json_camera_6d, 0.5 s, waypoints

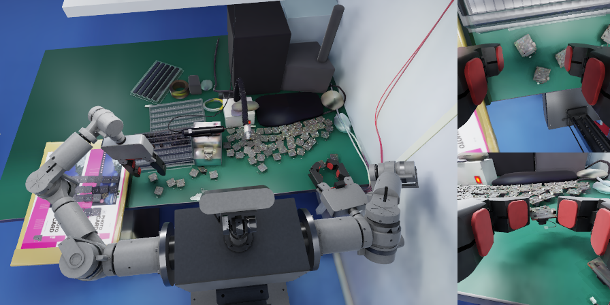R 449 54 1375, -24 -67 70, 97 -19 16, 11. L -374 92 1331, 16 49 86, 99 -3 -17, 106. Camera 1284, -2 -50 -87
{"right": {"position": [0.449, 0.054, 1.375], "rotation": [-0.025, -0.722, -0.691, 0.970, -0.185, 0.159], "gripper": 0.011}, "left": {"position": [-0.374, 0.092, 1.331], "rotation": [0.057, -0.874, 0.483, 0.985, -0.029, -0.169], "gripper": 0.106}}

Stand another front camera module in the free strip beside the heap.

{"right": {"position": [0.554, 0.050, 1.365], "rotation": [-0.048, -0.763, -0.644, 0.996, -0.085, 0.027], "gripper": 0.001}, "left": {"position": [-0.375, 0.094, 1.333], "rotation": [0.051, -0.870, 0.491, 0.985, -0.037, -0.168], "gripper": 0.106}}
